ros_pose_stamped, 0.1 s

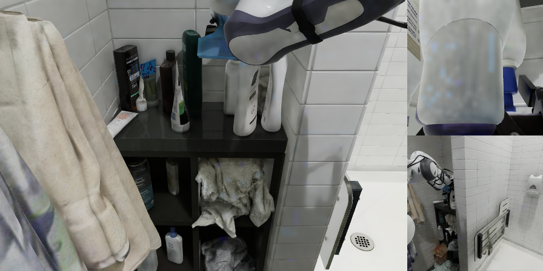R 858 227 164, 63 -32 -70, 46 89 0, 46. Camera 137 488 397, 82 -19 -54, -23 -97 0
pose: {position: {x: 0.8581, y: 0.2273, z: 0.1639}, orientation: {x: 0.216, y: 0.897, z: -0.090, w: 0.375}}
gripper: {position: 0.0456}

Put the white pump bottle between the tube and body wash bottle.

pose: {position: {x: 0.8589, y: 0.2274, z: 0.1642}, orientation: {x: 0.216, y: 0.897, z: -0.091, w: 0.376}}
gripper: {position: 0.0416}
